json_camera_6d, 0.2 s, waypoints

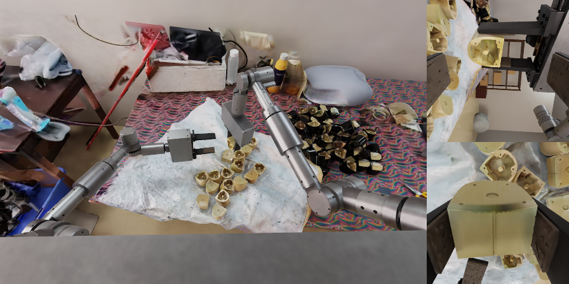R 82 4 813, 0 59 81, 44 73 -53, 46. L -7 6 793, 99 -10 11, 3 -62 -78, 78. Base. Camera 798, 0 -59 -81
{"right": {"position": [0.082, 0.004, 0.813], "rotation": [0.900, -0.353, 0.255, 0.435, 0.726, -0.532], "gripper": 0.046}, "left": {"position": [-0.007, 0.006, 0.793], "rotation": [-0.144, -0.775, 0.615, 0.026, -0.624, -0.781], "gripper": 0.078}, "base": [0.000, 0.000, 0.000]}

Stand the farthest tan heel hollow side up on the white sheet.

{"right": {"position": [0.078, 0.007, 0.804], "rotation": [0.957, -0.236, 0.169, 0.290, 0.770, -0.569], "gripper": 0.001}, "left": {"position": [0.007, 0.008, 0.793], "rotation": [-0.144, -0.775, 0.615, 0.024, -0.624, -0.781], "gripper": 0.078}, "base": [-0.001, 0.001, 0.000]}
